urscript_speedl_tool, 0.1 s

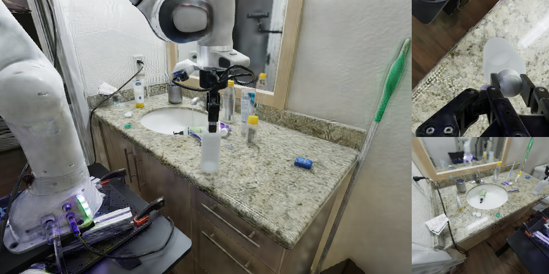R 20 246 569, -2 100 3, 0 -3 100, 29. Camera 398, 0 44 90, 100 -1 0

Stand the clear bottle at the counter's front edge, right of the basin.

speedl(in_tool([0.001, -0.004, 0.003, 0.00, 0.00, 0.00]), a=5)
rq_move(255)
